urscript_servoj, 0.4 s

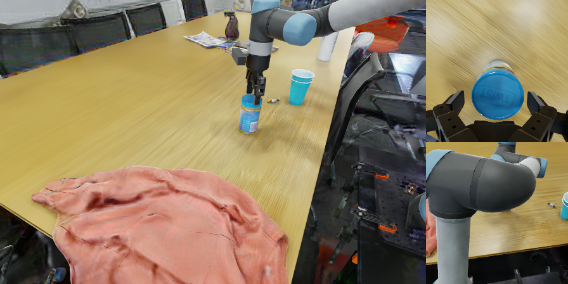R joints -197 -69 97 -117 -90 -62, 610 -46 139, -1 0 -100, 71 -71 -1, 85. Camera 253 687 536, 46 -66 -60, -80 -60 4
servoj([-3.4384, -1.2087, 1.6864, -2.0401, -1.5697, -1.0794])
rq_move(0)

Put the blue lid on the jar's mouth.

servoj([-3.4659, -1.2991, 1.6200, -1.8922, -1.5697, -1.1066])
